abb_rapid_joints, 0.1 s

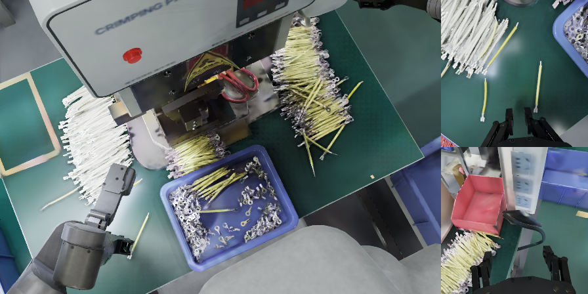R joints -2 32 31 -96 -2 40 63, 474 -431 144, 77 32 -56, 38 -93 0, 72. L joints -40 65 63 -131 -126 68 66, 269 195 52, 14 -7 -99, -67 -74 -4, 17. Camera 129 47 1061, 20 -10 -98, -45 -90 0
T_ROB_R: MoveAbsJ [-2.3,31.9,31.5,-95.7,-2.3,40.3,62.7], vmax, fine, tool0;
T_ROB_R: g_MoveTo 72.4;
T_ROB_L: MoveAbsJ [-40.0,65.0,62.6,-131.3,-126.0,67.8,66.0], vmax, fine, tool0;
T_ROB_L: g_MoveTo 17.2;

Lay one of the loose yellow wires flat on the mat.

T_ROB_L: MoveAbsJ [-46.7,63.9,70.4,-130.7,-131.0,68.2,69.0], vmax, fine, tool0;
